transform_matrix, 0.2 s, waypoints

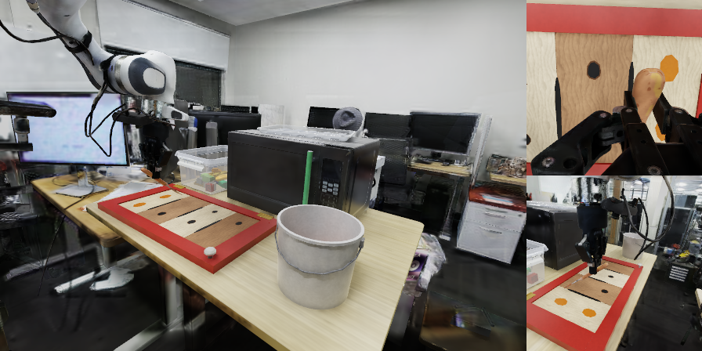R 520 134 128, -13 1 -99, 0 100 1, 23. Camera 74 -554 354, 81 52 -27, 55 -83 5
matrix: -0.991 0.003 -0.133 0.520 0.002 1.000 0.014 0.134 0.133 0.013 -0.991 0.128; gripper: 0.023

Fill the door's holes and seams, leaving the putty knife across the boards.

matrix: -0.991 0.019 -0.130 0.530 0.019 1.000 0.003 0.133 0.130 0.001 -0.991 0.110; gripper: 0.000
